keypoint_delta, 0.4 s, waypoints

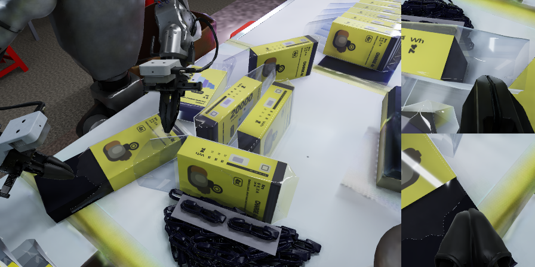R -243 366 285, 72 69 5, 5 3 -100, 0. L -76 338 364, -11 65 -75, -97 9 23, 0. Camera 446, -3 70 71, 100 5 0

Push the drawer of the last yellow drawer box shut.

R455509490495507485492507485 L476517517496500502496500501
